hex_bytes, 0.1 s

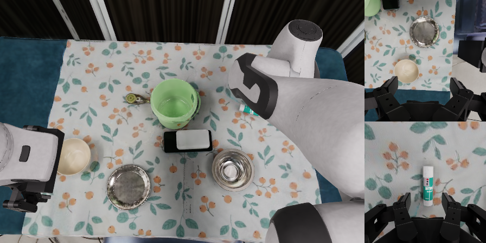R 258 745 361, 0 100 0, -32 0 -95, 52. L -255 516 87, 1 100 2, -4 2 -100, 85. Camera 834, 1 93 36, 100 -1 0

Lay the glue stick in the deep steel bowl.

80080080080080080064C800800800800800800000
